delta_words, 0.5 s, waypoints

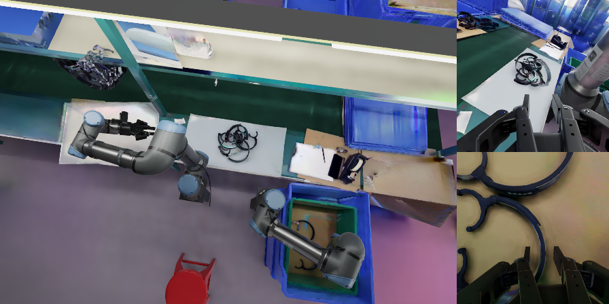R 667 1706 -303, -10 98 19, 94 3 33, 35. L -418 1103 435, 91 41 5, 20 -32 -93, 34. Camera 1429, 0 96 27, 100 0 0

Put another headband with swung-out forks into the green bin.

R right 4 up 115 near 7 close 1 L right 0 close 1
